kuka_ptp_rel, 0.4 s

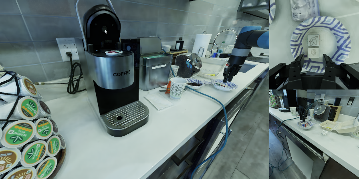R joints -218 -70 97 -118 -90 -27, 554 -258 75, 0 0 -100, -18 -98 0, 41. Camera 364 613 353, 72 -50 -48, -57 -82 0

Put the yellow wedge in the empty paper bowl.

PTP_REL {A1 -0.37, A2 3.46, A3 -5.67, A4 2.27, A5 0.00, A6 -0.40}
